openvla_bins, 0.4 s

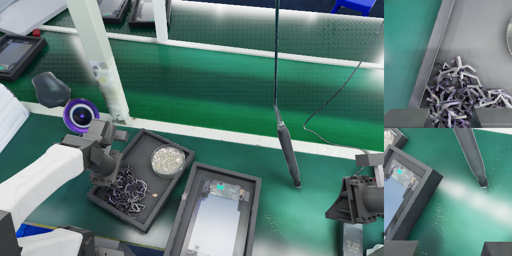R 345 213 622, -51 17 85, 86 2 51, 20. L -240 177 763, 5 36 93, 99 13 -10, 12. Camera 771, 0 -60 -80

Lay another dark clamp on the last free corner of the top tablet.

128 128 128 128 128 128 70 128 130 132 128 127 127 40
